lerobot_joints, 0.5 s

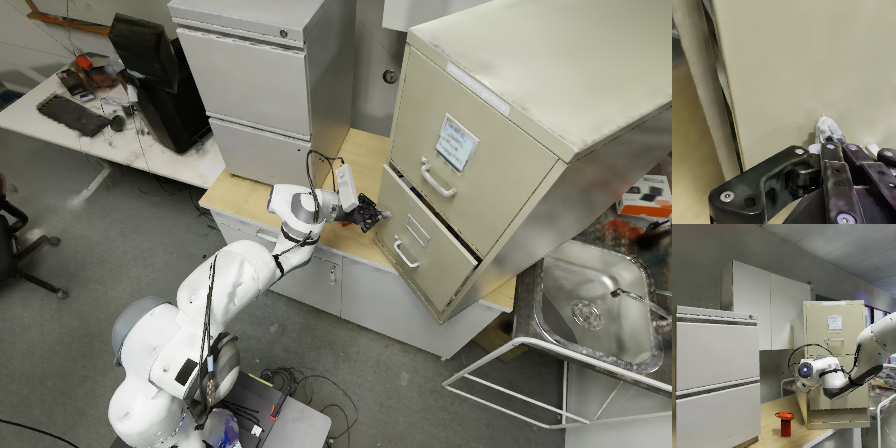R joints -38 12 32 -109 -90 130 -72, 703 -232 280, 49 -78 -40, -85 -53 -1, 0. Camera 109 -350 1113, 51 24 -83, 42 -91 0
{"j1.pos": -38.0, "j2.pos": 11.9, "j3.pos": 32.5, "j4.pos": -108.6, "j5.pos": -90.4, "j6.pos": 130.2, "j7.pos": -71.6, "grip.pos": 0}

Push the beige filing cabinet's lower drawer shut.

{"j1.pos": -37.0, "j2.pos": 19.2, "j3.pos": 31.7, "j4.pos": -100.7, "j5.pos": -94.1, "j6.pos": 128.7, "j7.pos": -73.2, "grip.pos": 0}
